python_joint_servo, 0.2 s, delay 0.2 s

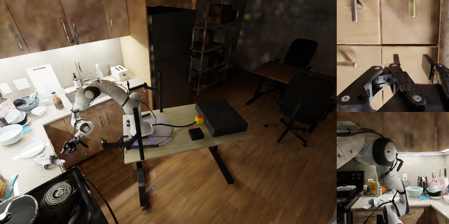R joints -18 52 10 -112 122 125 -74, 659 58 -76, 71 61 -34, 32 15 94, 39. Camera 6 1241 1117, -20 -78 -60, -97 25 0
arm.servo_j([-0.321, 0.904, 0.176, -1.959, 2.127, 2.178, -1.284])
arm.gripper.move(0.039)

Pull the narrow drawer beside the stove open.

arm.servo_j([-0.221, 0.859, 0.265, -2.084, 2.248, 2.180, -1.398])
arm.gripper.move(0.040)
